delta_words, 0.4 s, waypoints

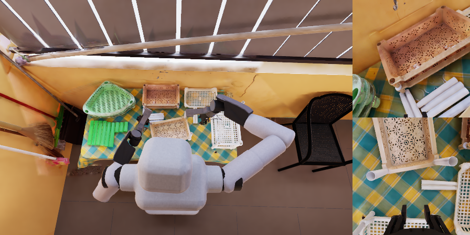R 174 1120 348, -21 98 -1, -2 0 100, 31. L -207 1218 401, 8 68 73, 88 30 -37, 26. Camera 1309, 1 95 31, 100 -1 0

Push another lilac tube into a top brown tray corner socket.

R right 0 tipaway 0 open 1 L left 34 down 34 near 3 tipnear 2 ccw 25 tipright 18 open 1
